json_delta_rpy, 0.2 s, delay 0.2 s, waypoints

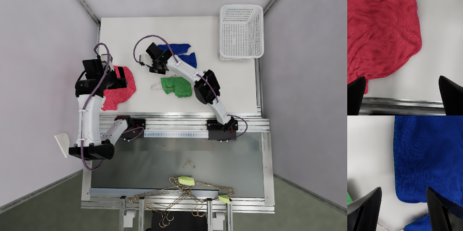R 382 99 51, 30 35 -89, 95 -13 27, 51. L 231 325 176, 52 4 -85, 8 -100 0, 84. Camera -6 -6 853, 8 3 -100, 1 -100 -3

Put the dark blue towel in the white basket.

{"right": {"position": {"x": -1.9, "y": -2.2, "z": -6.7}, "rotation": {"roll": -0.8, "pitch": 0.4, "yaw": 0.1}}, "left": {"position": {"x": 0.5, "y": 0.0, "z": 0.1}, "rotation": {"roll": 0.1, "pitch": 0.4, "yaw": -0.2}}}
